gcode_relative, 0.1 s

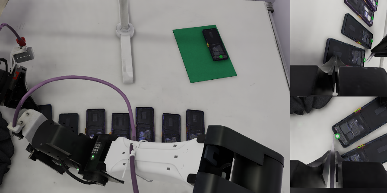R 166 162 35, 27 67 -69, 91 -41 -5, 8. L 299 217 26, -14 -87 -47, -72 -24 65, 0. Camera -2 4 722, 44 -11 -89, -2 -99 11

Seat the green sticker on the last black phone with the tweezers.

T1 G91 G1 X1.3 Y-0.9 Z-0.2 A-0.5 B-1.5 C1.5 S0.0
